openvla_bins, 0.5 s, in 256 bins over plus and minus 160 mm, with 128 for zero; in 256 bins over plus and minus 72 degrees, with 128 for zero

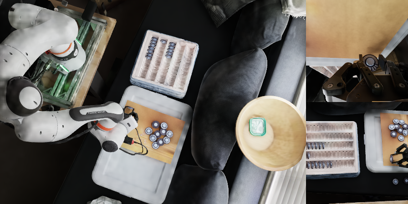R -130 42 1370, 15 -44 88, -96 -29 2, 41. Camera 1200, 0 -22 -98

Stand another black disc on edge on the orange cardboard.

128 128 129 128 128 128 19
